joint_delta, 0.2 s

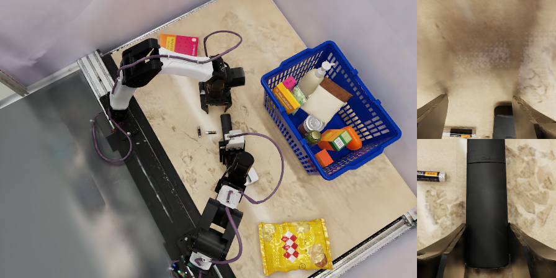R joints 35 106 38 35 -27 -16, 303 -10 19, 35 80 -48, 92 -40 0, 38. L joints -21 116 81 -55 0 -87, 331 138 17, -2 0 -100, 92 -40 -1, 59. Camera 104 -206 1184, 12 21 -97, 86 -51 -1

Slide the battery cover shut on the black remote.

R500500500500500500462 L489481537438494507493
